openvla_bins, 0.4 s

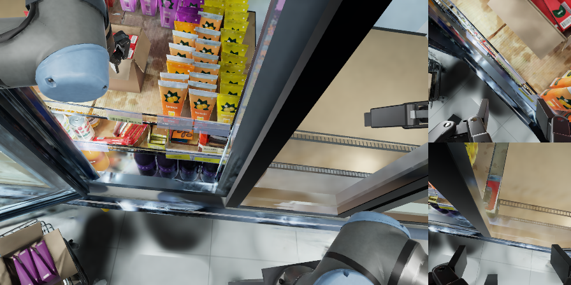R 282 -38 430, -13 -2 99, 99 -6 13, 87. L -242 -148 592, -23 22 95, 74 -59 31, 53. Camera 1007, 11 -46 -88

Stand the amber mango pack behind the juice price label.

128 128 128 128 128 128 255 176 94 190 116 116 65 94
